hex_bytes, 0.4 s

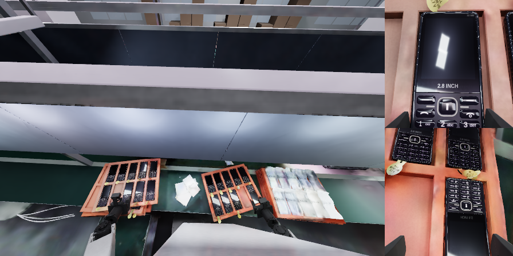R 460 908 78, -6 63 78, 95 -20 23, 64. L -439 865 80, -11 70 70, 99 3 11, 55. Base. Camera 1005, 1 78 62, 100 -1 0

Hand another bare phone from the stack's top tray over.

90D7297B78D881D77E4B48818017B58047DF7F3709800800800
